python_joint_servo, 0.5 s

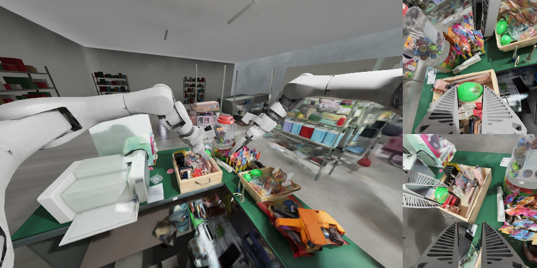R joints 74 -47 -123 -80 88 -60 47, 591 -154 230, 11 51 -86, 70 -65 -30, 52. L joints -43 48 79 -123 -81 70 6, 581 0 202, 49 -37 -79, -86 -33 -38, 56. Base. Camera 53 24 566, 91 2 -41, 4 -100 4
right.servo_j([1.287, -0.824, -2.142, -1.388, 1.538, -1.043, 0.814])
right.gripper.move(0.052)
left.servo_j([-0.745, 0.846, 1.380, -2.145, -1.414, 1.221, 0.108])
left.gripper.move(0.056)
base.move(0.000, 0.000, 0.000)

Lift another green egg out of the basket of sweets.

right.servo_j([1.429, -0.894, -2.329, -1.661, 1.024, -0.777, 0.960])
right.gripper.move(0.051)
left.servo_j([-1.128, 0.861, 1.709, -2.073, -1.507, 1.383, -0.116])
left.gripper.move(0.051)
base.move(0.000, 0.000, 0.001)
